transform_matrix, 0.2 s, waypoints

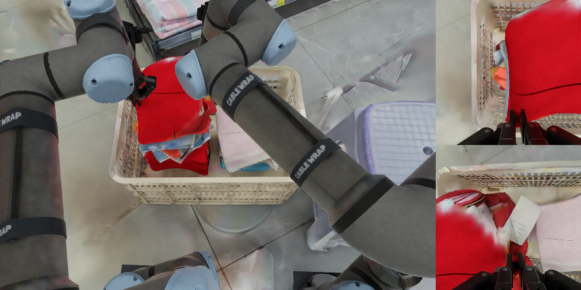R 543 97 483, -2 22 -97, 8 -97 -22, 10. L 459 267 499, 0 0 -100, 8 -100 0, 9. Camera 56 42 1164, 40 2 -92, 3 -100 -1
right matrix: 0.997 0.082 -0.017 0.543 0.083 -0.971 0.223 0.097 0.002 -0.223 -0.975 0.483; gripper: 0.010
left matrix: 0.996 0.084 0.001 0.459 0.084 -0.996 0.002 0.267 0.002 -0.002 -1.000 0.499; gripper: 0.009

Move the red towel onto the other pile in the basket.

right matrix: 0.997 0.081 -0.019 0.544 0.084 -0.974 0.212 0.075 -0.001 -0.213 -0.977 0.491; gripper: 0.000
left matrix: 0.997 0.076 -0.005 0.462 0.076 -0.997 -0.003 0.245 -0.005 0.003 -1.000 0.499; gripper: 0.000
